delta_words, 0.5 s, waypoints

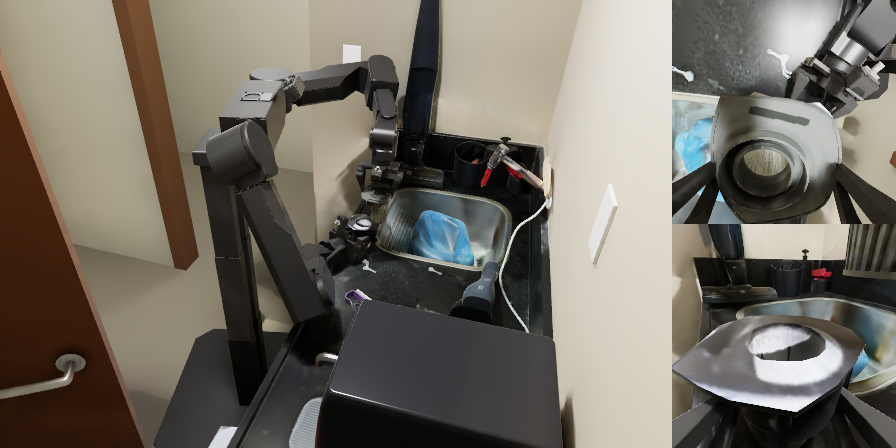R 78 910 1271, 70 4 71, 71 -1 -70, 65. L 121 741 1247, -7 99 -12, -97 -4 22, 83. Base. Camera 959, 0 56 83, 100 0 0

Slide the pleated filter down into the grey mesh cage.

R left 5 away 3 ccw 1 tipleft 1 close 7 L left 23 down 5 away 23 tipaway 1 close 7 B500500501
